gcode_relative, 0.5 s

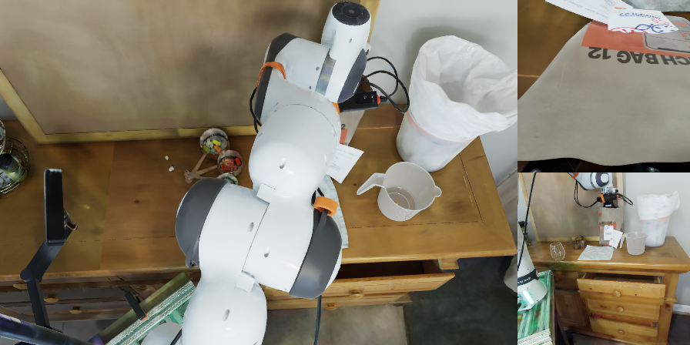R 585 333 963, 5 8 -100, -86 51 0, 44. Camera 55 -67 1871, 28 35 -89, 79 -62 0

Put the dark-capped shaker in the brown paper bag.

G91 G1 X0.7 Y0.5 Z-8.4 A0.0 B0.0 C0.0 S4.4
